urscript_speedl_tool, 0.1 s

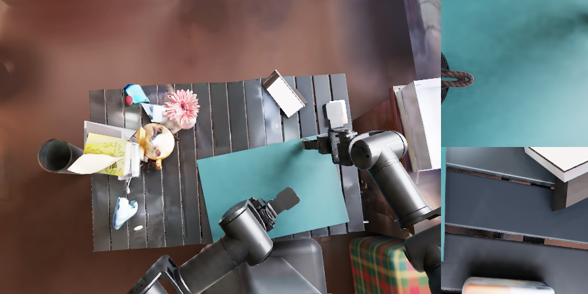R 323 1254 196, -13 96 24, 97 8 21, 80. L 138 1200 -27, 21 97 16, 57 1 -82, 14. Camera 1257, 0 99 13, 100 0 0

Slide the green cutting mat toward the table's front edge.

speedl(in_tool([0.006, -0.052, 0.006, 0.04, -0.04, -0.10]), a=5) # right
rq_move(44) # right
speedl(in_tool([-0.120, -0.074, -0.028, 0.11, 0.01, -0.44]), a=5) # left
rq_move(255) # left
